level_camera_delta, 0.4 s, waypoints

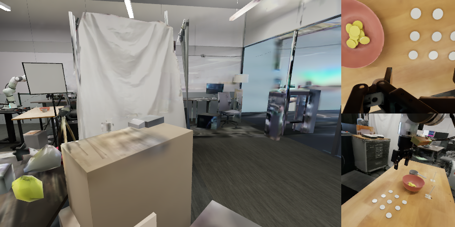R -2480 412 3374, 0 100 1, -10 0 100, 83. Camera 615, 0 20 98, 100 0 0

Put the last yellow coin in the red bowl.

R499498499499501500501
